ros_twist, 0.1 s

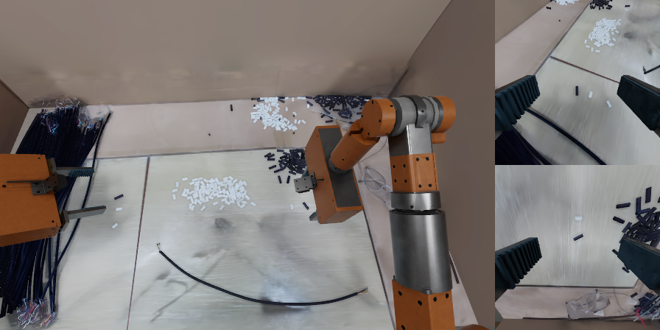R 555 -185 80, 0 0 -100, 100 3 0, 88. L 581 290 84, 32 -68 -66, -91 -42 0, 88. Camera 379 -3 615, 43 -7 -90, -5 -100 5

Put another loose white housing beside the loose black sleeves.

finished: true
